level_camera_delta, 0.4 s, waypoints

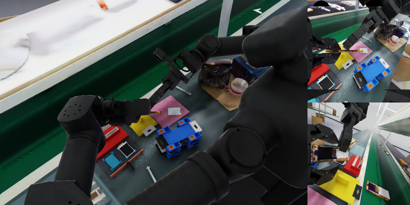R -30 717 566, -67 45 -59, 2 81 59, 72. L -63 709 540, 28 77 58, 5 59 -81, 9. Camera 862, 0 77 64, 100 0 0

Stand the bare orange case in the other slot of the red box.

R513490512500500500501 L446511477484476489491
